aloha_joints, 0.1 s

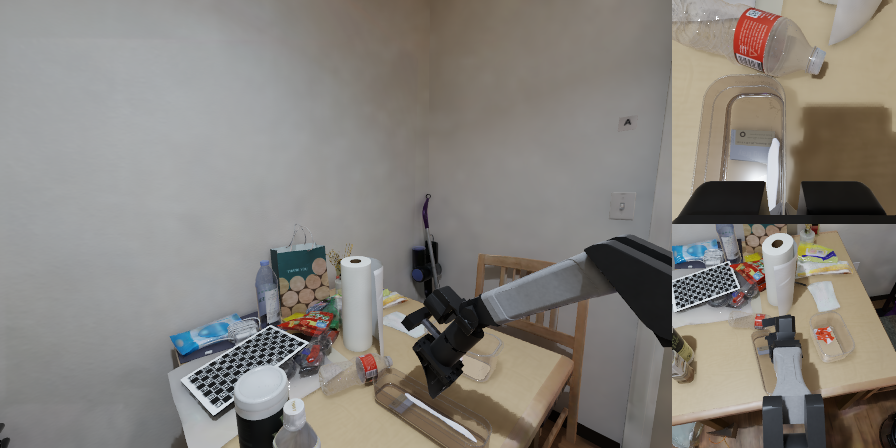R joints -8 120 82 -21 -11 -9, 472 -37 47, 54 12 -84, 10 -99 -8, 1. Camera 164 455 525, 79 -60 -14, -61 -79 -4
[-0.134, 2.100, 1.438, -0.358, -0.193, -0.158, 0.01]

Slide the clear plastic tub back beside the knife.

[-0.088, 2.064, 1.414, -0.340, -0.148, -0.088, 0.00]
